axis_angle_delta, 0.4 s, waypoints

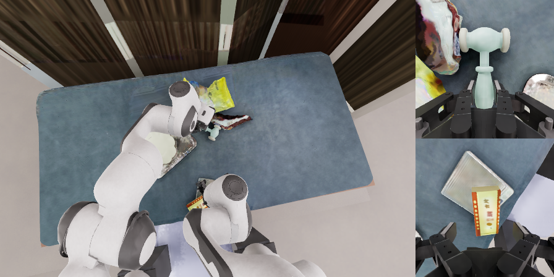R 285 -90 104, -9 26 -96, -94 -33 0, 85. L 612 -131 27, -12 -15 -98, -79 61 0, 27. Camera 322 -104 1009, 22 -5 -97, -20 -98 0

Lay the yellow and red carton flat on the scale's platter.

right position: 0.2 1.1 -4.9; rotation: -0.39 -0.86 0.32 2.3
left position: 0.0 0.0 0.0; rotation: -0.54 0.82 -0.17 0.1; gripper: 0.0
